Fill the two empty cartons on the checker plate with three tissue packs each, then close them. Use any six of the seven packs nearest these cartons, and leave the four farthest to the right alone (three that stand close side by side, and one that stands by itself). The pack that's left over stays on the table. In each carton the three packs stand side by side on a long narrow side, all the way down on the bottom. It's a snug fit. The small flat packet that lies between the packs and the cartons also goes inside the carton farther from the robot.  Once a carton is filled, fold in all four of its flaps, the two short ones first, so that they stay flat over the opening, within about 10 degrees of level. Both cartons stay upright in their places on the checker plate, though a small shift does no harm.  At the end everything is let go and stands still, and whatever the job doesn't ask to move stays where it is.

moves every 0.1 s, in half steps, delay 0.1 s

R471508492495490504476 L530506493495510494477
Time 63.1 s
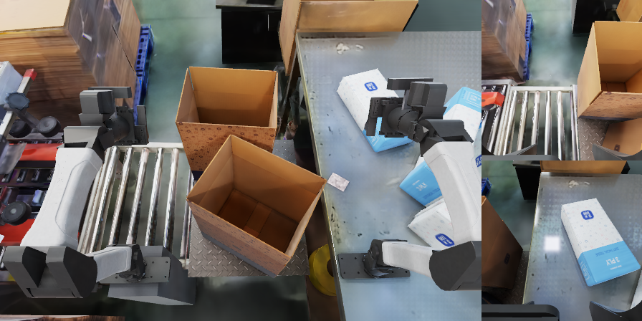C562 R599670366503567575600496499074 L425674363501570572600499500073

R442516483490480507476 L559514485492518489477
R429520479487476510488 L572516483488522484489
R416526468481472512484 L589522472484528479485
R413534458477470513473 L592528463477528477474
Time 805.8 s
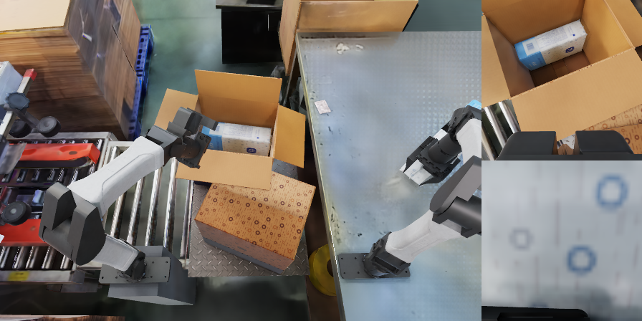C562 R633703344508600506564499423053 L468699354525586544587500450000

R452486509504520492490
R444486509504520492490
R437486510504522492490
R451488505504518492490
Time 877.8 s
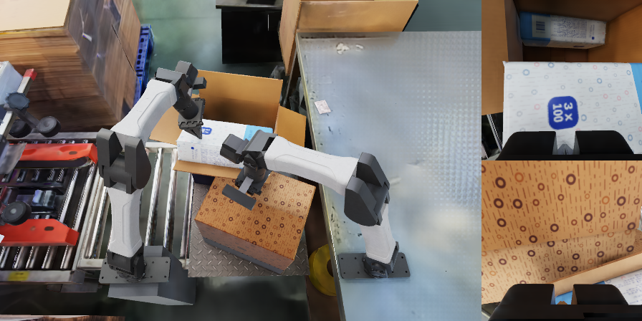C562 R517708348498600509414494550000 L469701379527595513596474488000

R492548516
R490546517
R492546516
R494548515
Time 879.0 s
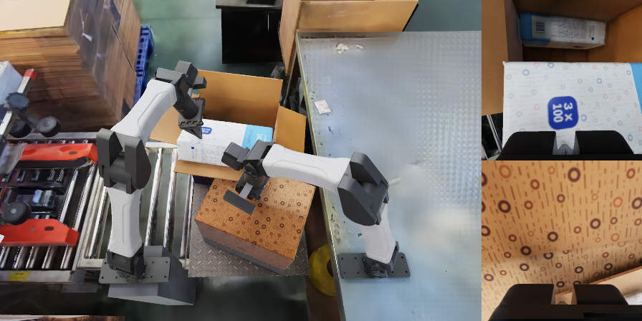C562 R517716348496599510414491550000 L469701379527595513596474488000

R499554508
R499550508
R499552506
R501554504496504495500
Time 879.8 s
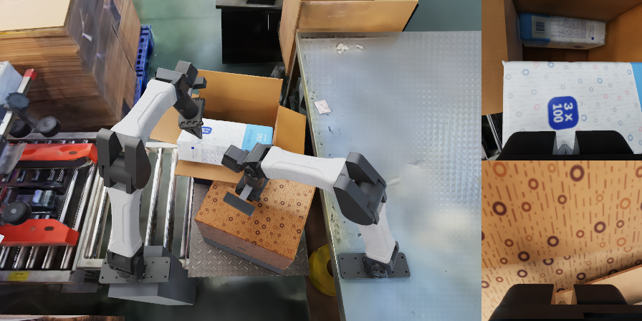C562 R517719348496599509414492550000 L469701379527595513596474488000

R501542504496504495500
R501542504496504495500
R501534504
R501520504
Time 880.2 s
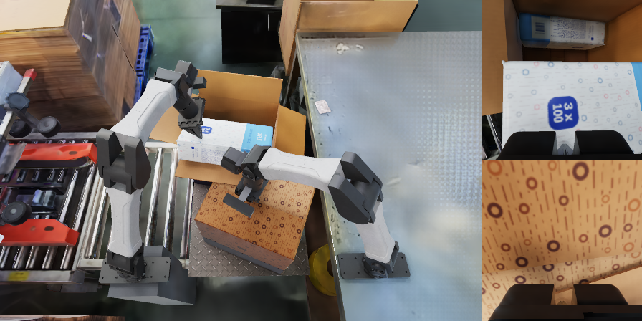C562 R517723348498600508414495550000 L469700379528595514596474488000

R501512504
R500512503
R500512503
R500510503
R500510503
R500512503
R500512503
R500512503
R500512503
R500512503
R504520502 L498514501500500503500
R506528501497500500500 L495528504499502506500
R509536496493500498500 L495532506496502508500
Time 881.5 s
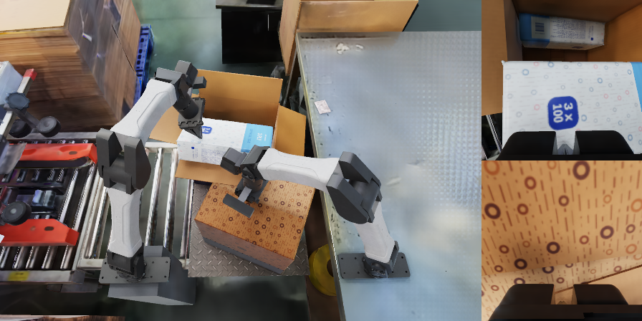C562 R517723348499600508414495550000 L469700379528595514596474488000

R512542489492500496500 L494536512494502509500
R514550485488500494500 L495538514490502513500
R517556480485500494500 L495542514486502515500
R519562476484500492500 L494550512484502519500
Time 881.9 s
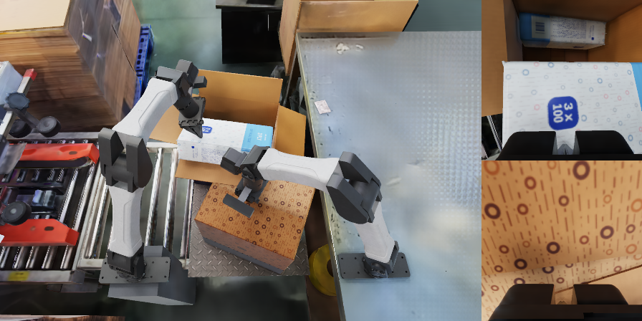C562 R517723348498600508414495550000 L469700381527595513596474488000

R521568471481500492500 L492556503480504520500
R521568471481500492500 L492566496475504524500
R521568471481500492500 L489574486469504526500
R521566471481500492500 L489580476468504527500
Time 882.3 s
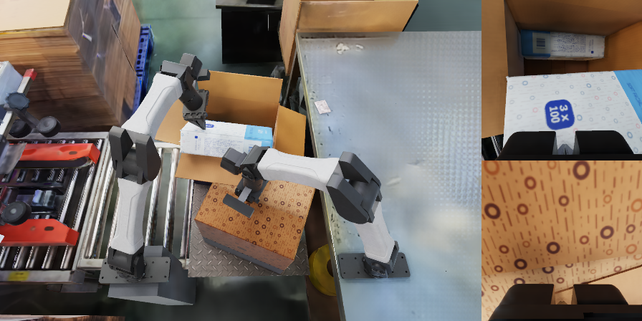C562 R517723348498600508414495550000 L472702391526595518596476487000

R521566471481500492500 L484580462465504527500
R521566471481500492500 L480580447462504526500
R521566471481500492500 L477582440462502526500
R521566471481500492500 L473580428458502524500
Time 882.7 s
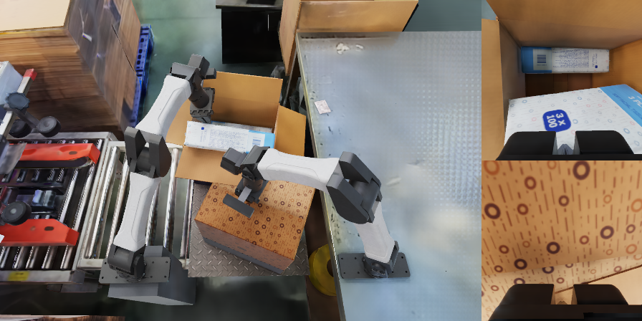C562 R517723348498600508414495550000 L475712400524594523597479485000

R521566471481500492500 L468578419454502522500
R521566471481500492500 L466578408449502521500
R521566471481500492500 L467578400446502521500
R521566471481500492500 L467574397444502519500
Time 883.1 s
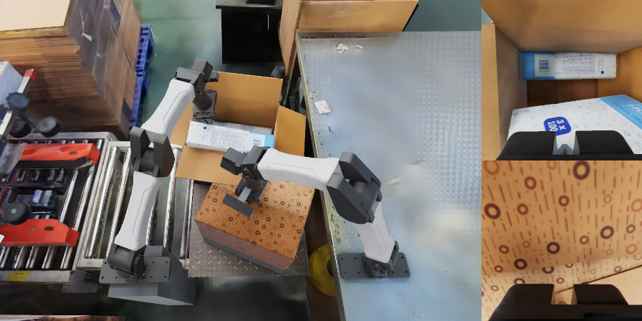C562 R517723348498600508414495550000 L475719404522594525597482486000

R521566471481500492500 L467570394443502518500
R522566473481500492500 L468566389442502516500
R521566471481500492500 L469564383442504516500
R521566471481500492500 L471556382441504515500
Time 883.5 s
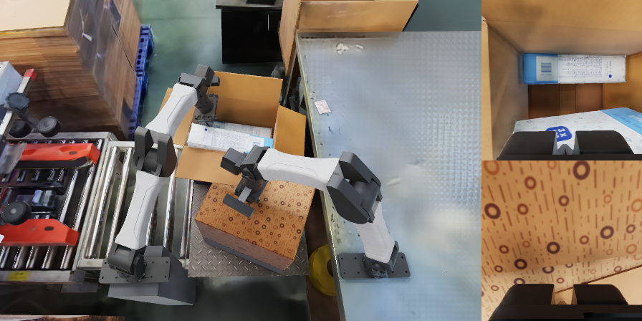C562 R517723348498600508414494550000 L475725406520595525597483486000

R521566471481500492500 L470556385442504516500
R522566473481500492500 L469556383442504516500
R522568473481500492500 L468550381442504516500
R521568471481500492500 L467544380442504516500
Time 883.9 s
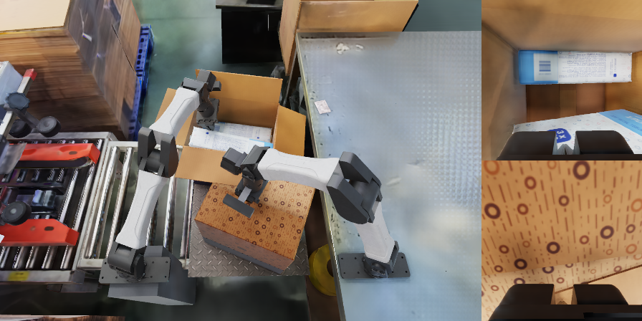C562 R517723348498600508414494550000 L476732406520595523597482486000

R521568471481500492500 L465548381442504516500
R521566471481500492500 L465556381442504516500
R521566471481500492500 L467560380442504516500
R521566471481500492500 L466556383442504516500
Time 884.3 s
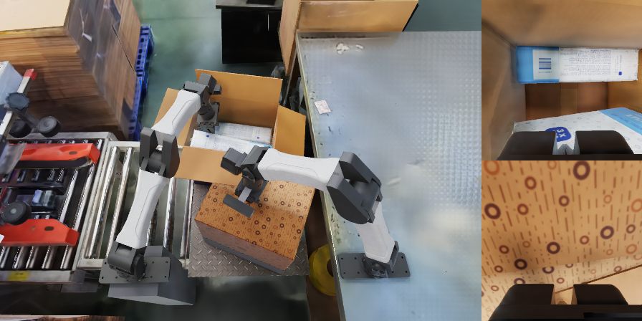C562 R517723348498600508414494550000 L476736405520596521598483486000

R522566473481500492500 L466556383444504515500
R522566473483500490500 L466560383444504515500
R522566473483500490500 L467556384444504515500
R522566473483500490500 L467558384444504515500
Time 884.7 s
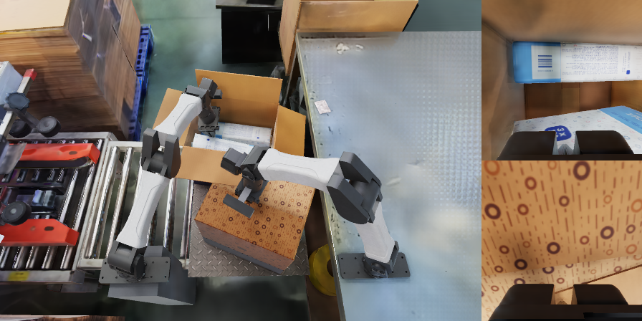C562 R517723348498600508414494550000 L475742405520596519598483486000

R522566473483500490500 L467562384444504515500
R522566473483500490500 L467556384446504515500
R522566473483500490500 L467550387448504514500
R522566473483500490500 L467554387448502514500
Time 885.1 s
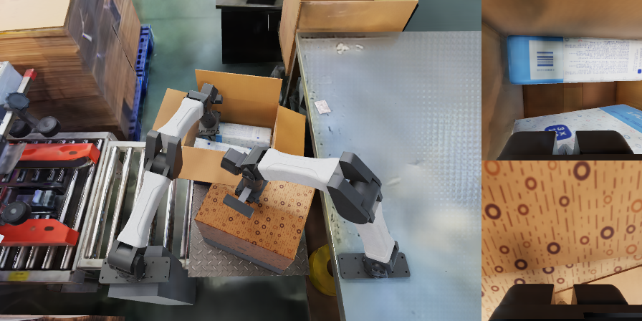C562 R517723348498600508414494550000 L475748404519597516598483487000

R521566474483500490500 L468562389448502514500
R521566474483500490500 L468568389448502514500
R521566474483500490500 L468568389448504514500
R521566474483500490500 L467562390450504513500
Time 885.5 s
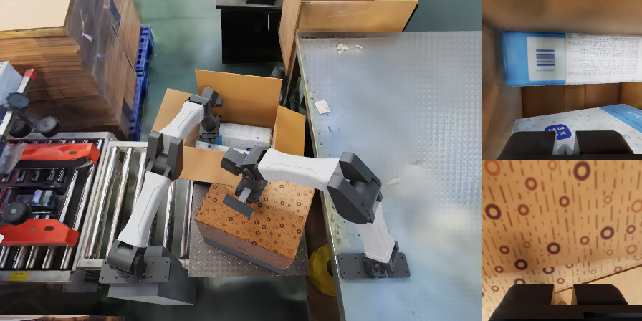C562 R517723347498600508414494550000 L475756404519597515598483487000

R521566474483500490500 L467558390451504515500
R521566474483500490500 L467556390451502515500
R521566474483500490500 L467560390451502515500
R521566474483500490500 L467566390452502513500
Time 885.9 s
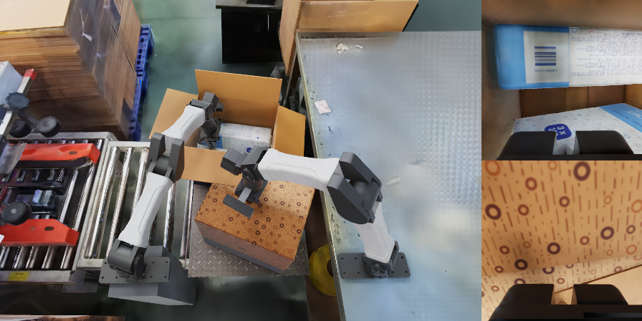C562 R517723347498600508414494550000 L475760404519597515598483487000

R521566474483500490500 L468564391452502513500
R521566474483500490500 L466562393452502513500
R521566474483500490500 L468564391452502513500
R521566474483500490500 L472564391454504512500
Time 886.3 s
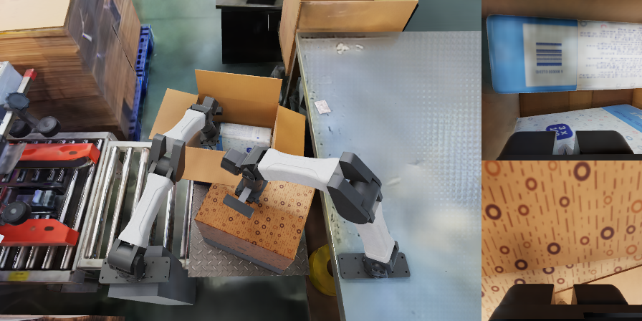C562 R517723347498600508414494550000 L474766404518597515598484487000

R521566474483500490500 L477560390454504512500
R521566474483500490500 L481560389453506511500
R521566474483500490500 L483562388454506509500
R521566474483500490500 L486546402460504507500
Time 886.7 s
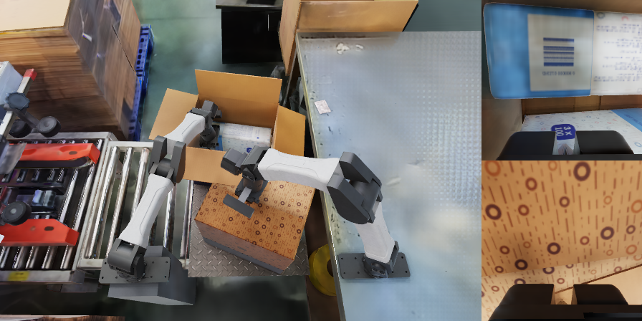C562 R517723347498600508414494550000 L473772404517597515598485488000

R521566474483500490500 L489530416465504507500
R518556481487500492500 L492524430471504505500
R513548488488500494500 L495518446478504504500
R510540493492500496500 L497514460484504502500
R508534497495500496500 L498512471488504501500
R504528499496500498500 L499510476490504500500
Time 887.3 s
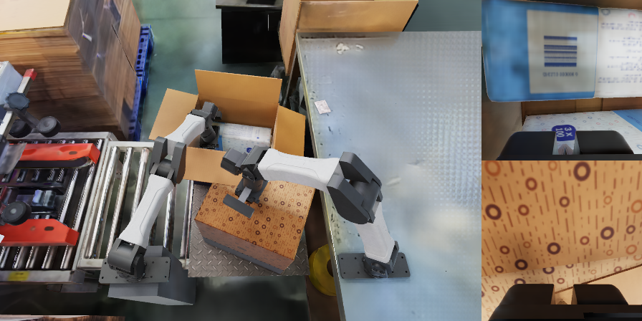C562 R517723347498600508414494550000 L473773404517597515598485488000

R504528499 L499510476488504501500
R504524502497500500500 L500508480493504500500
R502520503 L502504486494504499500
R502518506500500500500 L500500487496504501500
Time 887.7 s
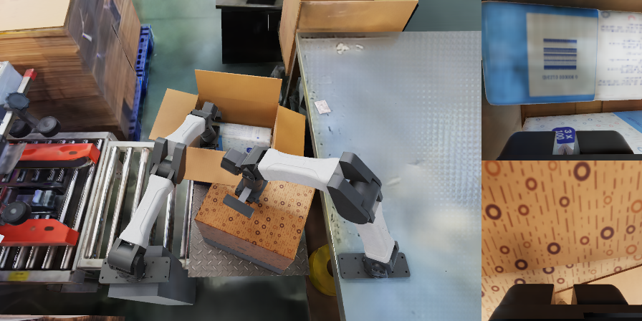C562 R517723347498600508414494550000 L473774405517597517598485488000

R500514507 L501492492496504501500
R500510510503500500500 L502490496497504500500
R498508511 L502490499499504498500
R498508511 L502488499
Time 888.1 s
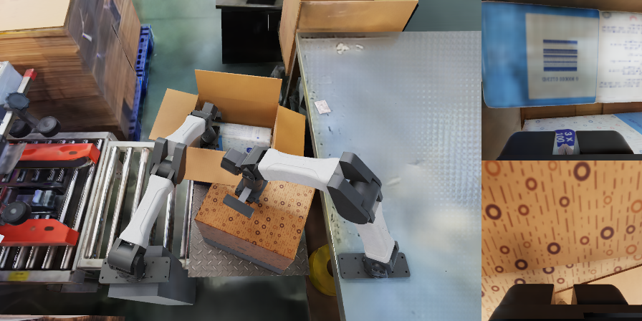C562 R517723347498600508414494550000 L473775405517597517598485488000

R497510510 L502488499
R497510510 L503488498
R497510510 L503488498
R497510510 L503488498
R497510510 L502488499
R497510510 L503488498
R497510510 L503490498
R497510510 L503494498
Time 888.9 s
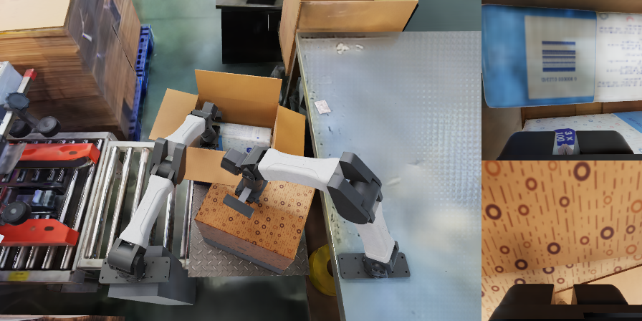C562 R517723347498600508414494550000 L473774405517597517598485487000

R497510510 L503494498
R497510510 L504498499
R497510510
R497510510
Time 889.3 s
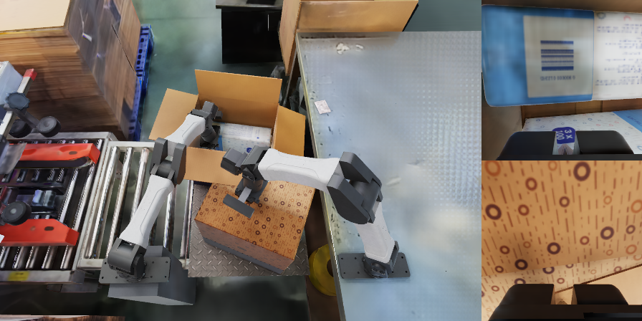C562 R517723347498600508414494550000 L473773405517597516598485486000

R498480507503496500500 L502500503
R496450505503492500500 L502500509
R496430505502490499500 L502500509
R500422513502506503500 L499478506
R506420518502524506500 L498454497
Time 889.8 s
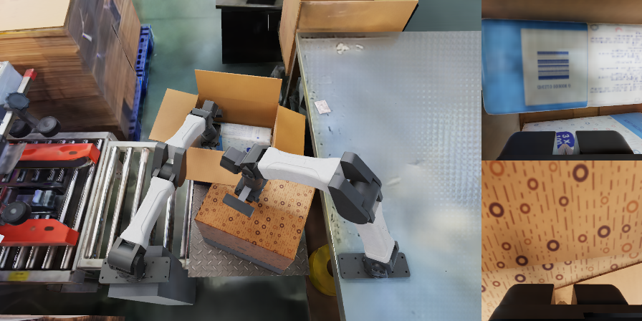C562 R515719348497600509413493548000 L474772407519597518598484485000

R515436516500538507500 L495428494496498511500
R523446517499550508500 L496408495498500517500
R524456519497556510500 L487414477501498527500
R523464517496558511500 L483416460502500536500
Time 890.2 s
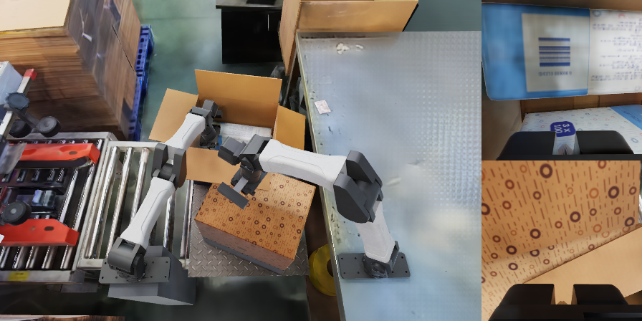C562 R515713352494599511423488563000 L473770404515598513598487486000

R518470517496560511500 L485430464503498530500
R518476514494560512500 L488444471503498520500
R515480514494560512500 L497454482497498510500
R514480512494560512500 L502466486498498507500
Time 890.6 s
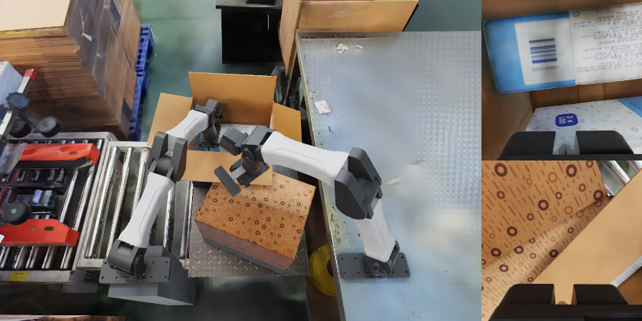C562 R517712354491599512444485581000 L471765401505599515599498485000

R511478514495560514500 L500466487498498507500
R510478513494560515500 L500466487498498507500
R508478514494560515500 L500466487499498506500
R506480515494560515500 L500466487499498506500
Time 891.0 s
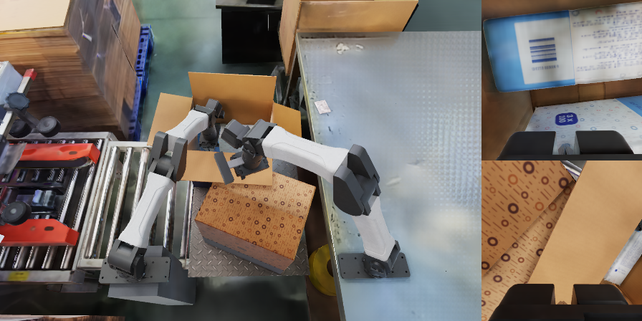C562 R517712356489599513465484592000 L471765401505599515599498485000

R504480515494558515500 L500468487499496506500
R504482515494558515500 L501476494
R501482514492558516500 L501486512506496501500
R499482516492560516500 L499490521509496498500
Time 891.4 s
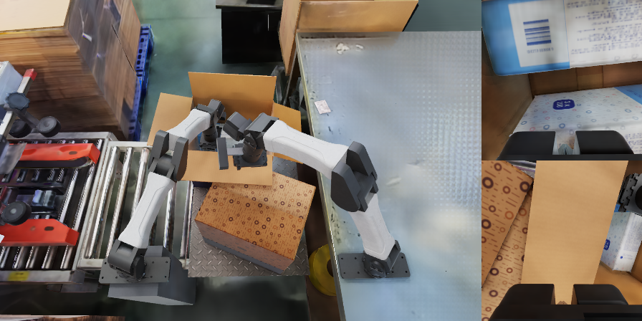C562 R517712359487598514495485599000 L472762396502600510599500485000

R499482518493560518500 L495492524509498498500
R496482518493560518500 L499492521509498498500
R496482518493558518500 L500496520509500498500
R491482522493558518500 L503498518506500498500
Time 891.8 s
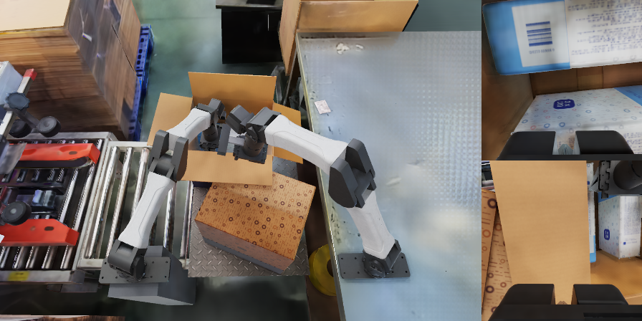C562 R517713361485598515522488597000 L471761397501599511599500485000

R490482523492558519500 L504502515
R488482524493560520500 L503504510
R489482526492560519500 L502504509
R489482526493558520500 L501508504
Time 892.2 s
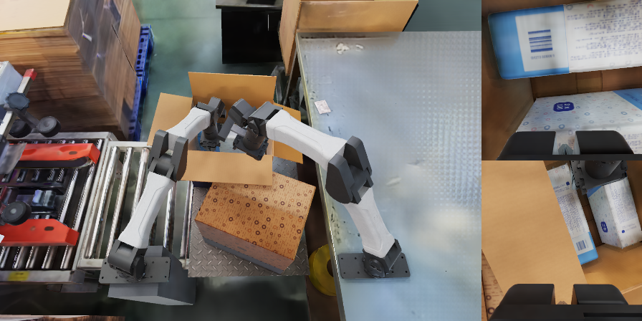C562 R515713364483597516545493589000 L472760398502599513599500485000

R485480529493558520500 L500508503
R488482527493558520500 L498508501
R483482530493558520500 L496514495
R484482532493558520500 L497516492
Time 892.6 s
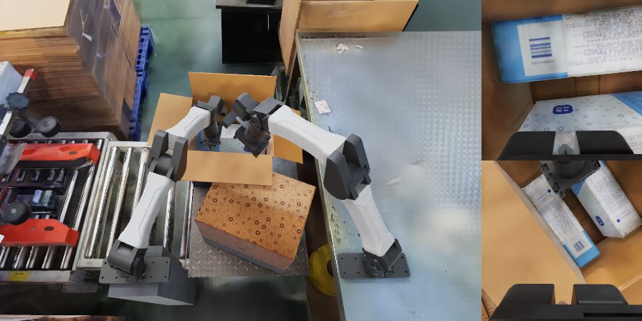C562 R514714367481597517567500574000 L472759399503599515599500485000

R482482536491558522500 L497516492
R483480538491558522500 L497516492
R483482538491558522500 L496516491
R483482538491558522500 L494516489
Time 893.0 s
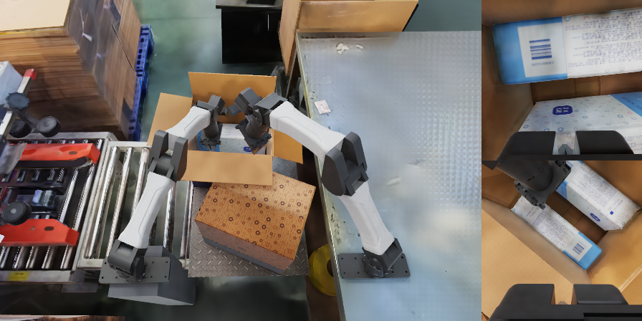C562 R512715371478596518584509554000 L472759400503599515599500485000

R483482538491558522500 L496512491
R481484542491558524500 L496508495
R482484546491558524500 L498504494
R485488549490556523500 L499504496
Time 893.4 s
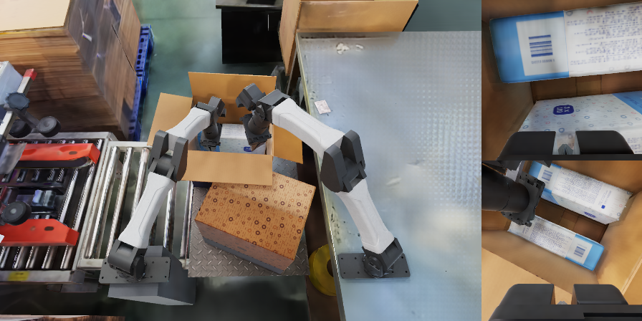C562 R510717376476595519595519526000 L472761399502599514599500485000

R484496552490556523500
R484504552489556521500
R489528538486542515500
R489548528487530510500
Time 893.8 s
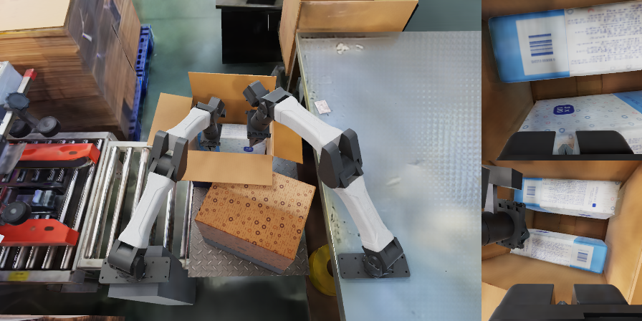C562 R509721383474595519597526501000 L472761399502599514599500485000

R493556518488518507500
R493560508488512504500
R492558506490508503500
R493556508490506503500
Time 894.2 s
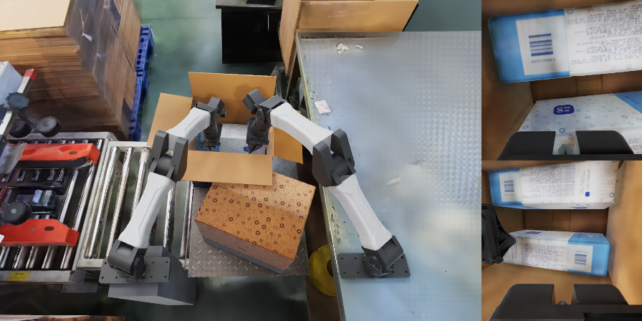C562 R509734382477597512597524494000 L472761399502599514599500485000

R491558504488506504500
R491554502488508504500
R494540499489510506500
R494528502491508504500
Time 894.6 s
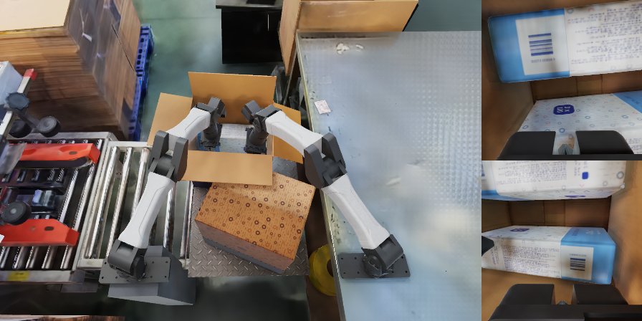C562 R508748380478598504597522491000 L472761399502599514599500485000

R492516509495508506500
R491512512496506505500
R496502508498506504500
R495496506498506504500
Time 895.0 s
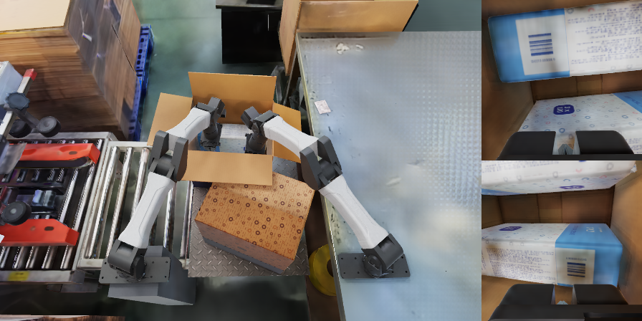C562 R508755379478598500597522489000 L472761399502599514599500485000

R497492502498506504500
R496496501498504504500
R496502498
hold
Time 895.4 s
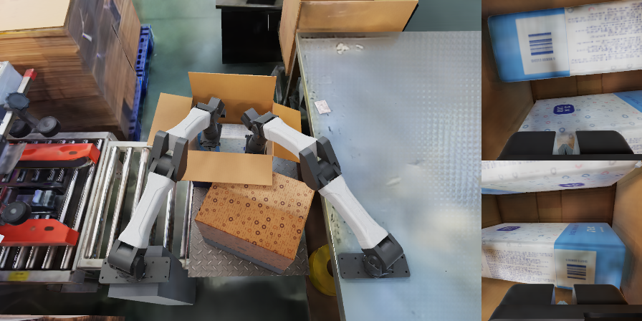C562 R508756378478597500597522488000 L472761399502599513599500485000

R498502497497504502500
R497500500
hold
hold
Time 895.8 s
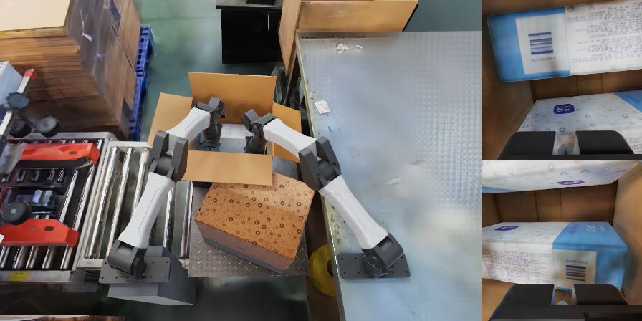C562 R508758378477597499597523488000 L472761399502599513599500485000

R498496501
R498494501
R497494500
R497496500
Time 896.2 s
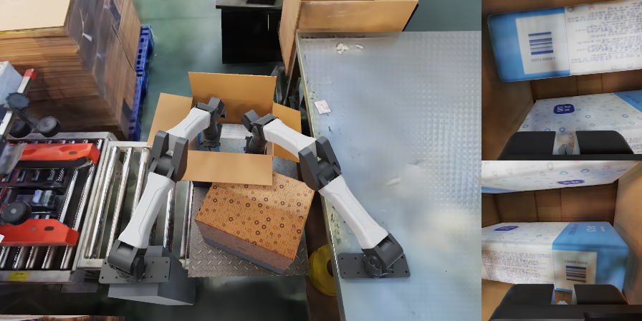C562 R507758378477597499597523487000 L472761399502599513599500485000

R499496498
R499496498
R499496498
R499496498
